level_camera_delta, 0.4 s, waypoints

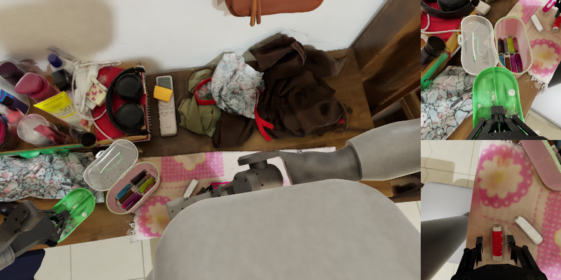R -21 844 33, -43 89 -15, -33 0 94, 36. L -327 777 18, 48 73 48, 71 -1 -70, 1. Camera 896, 0 97 24, 100 0 0

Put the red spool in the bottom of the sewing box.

R500503501501500499499 L500500500500500500499
